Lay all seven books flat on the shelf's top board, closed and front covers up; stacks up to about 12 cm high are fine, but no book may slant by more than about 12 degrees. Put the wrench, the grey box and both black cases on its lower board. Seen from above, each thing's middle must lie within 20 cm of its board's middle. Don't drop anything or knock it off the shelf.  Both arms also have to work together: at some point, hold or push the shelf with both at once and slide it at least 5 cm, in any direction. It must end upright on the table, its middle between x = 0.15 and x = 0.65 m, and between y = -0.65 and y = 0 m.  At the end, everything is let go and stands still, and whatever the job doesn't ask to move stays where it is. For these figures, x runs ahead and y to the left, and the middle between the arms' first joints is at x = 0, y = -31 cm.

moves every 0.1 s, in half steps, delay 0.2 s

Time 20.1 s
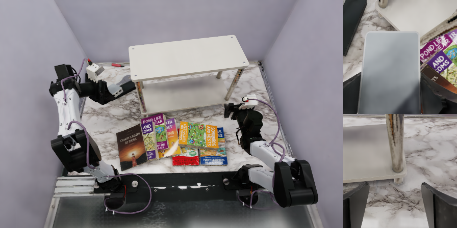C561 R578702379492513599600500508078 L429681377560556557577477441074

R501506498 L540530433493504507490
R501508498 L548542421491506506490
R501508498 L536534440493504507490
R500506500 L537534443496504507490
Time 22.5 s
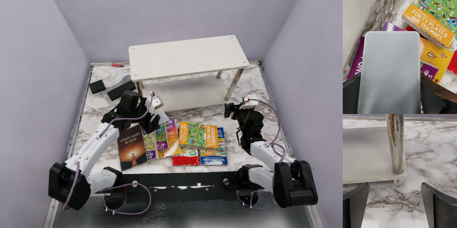C561 R578701379491512599600500509078 L484697352569562538553492416074

L559466578524480492490
L575466583527478491490
L563472569521482492490
L562476570523478491490
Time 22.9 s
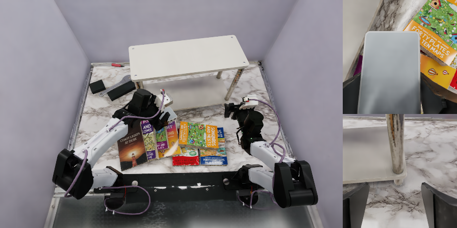C561 R578701379491512599600500509078 L493698357568560541554495416074

L563474573522476488490
L579472581525474487490
L565472570522478488490
L566472568523476486490
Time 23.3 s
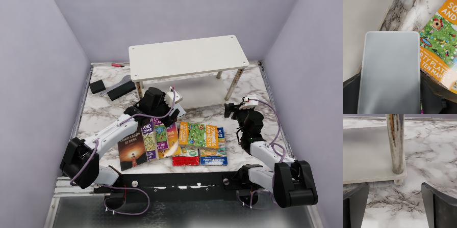C561 R578701379491512599600500509078 L503699362568558545557498418074

L565470572522472483490
L580472579523470482490
L566474568522474483490
L565478565521472482490
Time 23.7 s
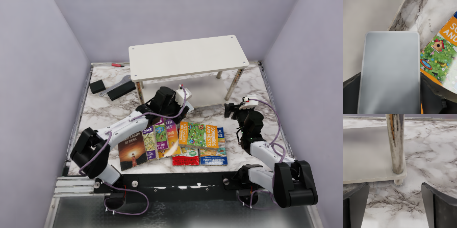C561 R578701379491512599600500509078 L514700368567555551561500420074

L563478569522470481490
L578478578524466477490
L563478564523472479490
L561484565520470480490
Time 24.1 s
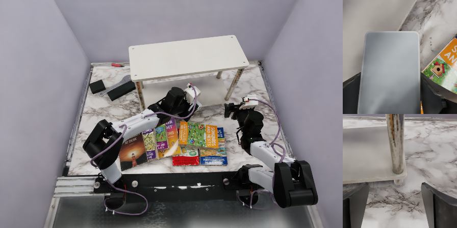C561 R578701379491512599600500509078 L524702373565551556565501424074

L558482570520468480490
L568480579521466478490
L572490581518468479490
L567498578515470481490
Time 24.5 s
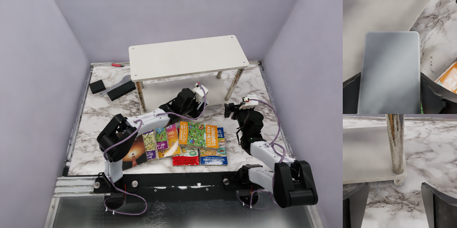C561 R578701379491512599600500509078 L534706379562547562570501429074

L552492571512474484490
L545492578510476488490
L544492583508480491490
L531488570507482493490
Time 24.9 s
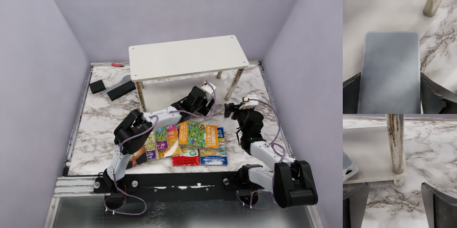C561 R578701379491512599600500509078 L545711387560544567575501433074

L527504569502484497490
L519516564498484503490
L519514567499484502490
L511518564498484503490
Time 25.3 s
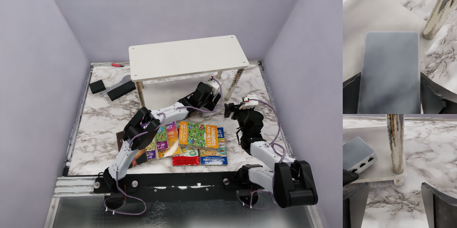C561 R578701379491512599600500509078 L553711394560542568575499434074

L500520557497484508490
L497516553497486508490
L494512546500486507490
L490512541500486507490
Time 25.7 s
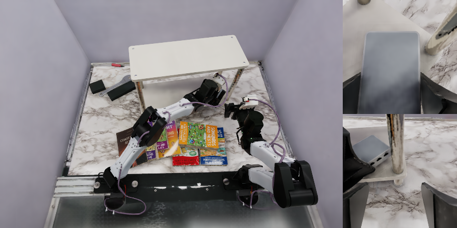C561 R578701379491512599600500509078 L559713401558545568576500435074

L490512538501486506490
L490512538503486507490
L489512540503486507490
L489512540505486508490
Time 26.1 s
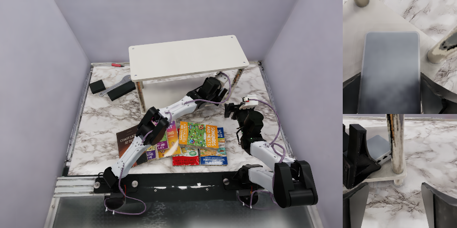C561 R578701379491512599600500509078 L561715403556549567576500435074

L486508541505486508490
L480506535506486506490
L477502533507486504490
L475502529507486504490
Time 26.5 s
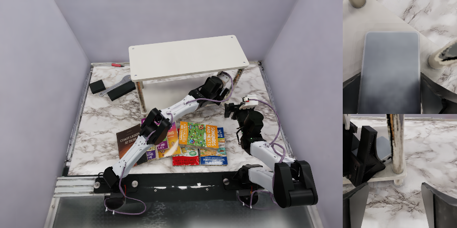C561 R578701379491512599600500509078 L563717405556551566576501435074

L475502529507486504490
L475502529507486504490
L475502529507486504490
L476502530507488504490
L479502525507488504490
L486502517505492503490
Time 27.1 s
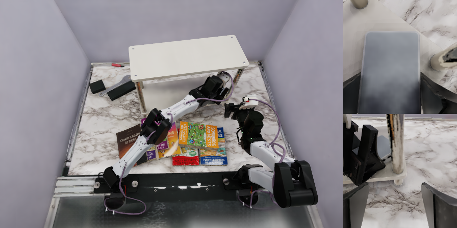C561 R578701379491512599600500509078 L562717406554551567577502436074

L496504507
L506504499
L508504495
L508506495
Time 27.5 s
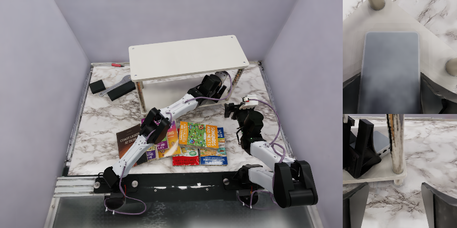C561 R578701379491512599600500509078 L559717409550550571580505440074

L506504494
L506506494
L506504494
L506504494
L506504494
L505504496
L502504497
L502504497
L501504498
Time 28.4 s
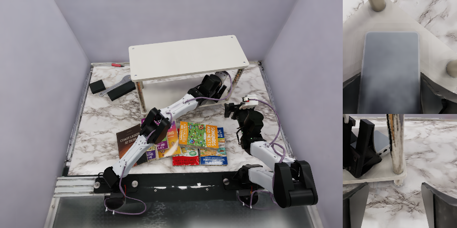C561 R578701379491512599600500509078 L559717410549549572580505441074

L501504498
L501504498
L499504497
L499504497498500499514
L498504499498500499514
L498504499498500499513
L499504497
L500504496
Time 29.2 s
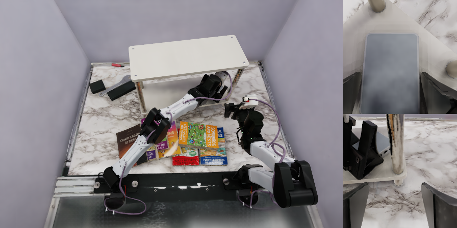C561 R578701379491512599600500509078 L559716410550549572580505441086

L499506497
L498506499
L487496480499498497500
L475488461502498494500
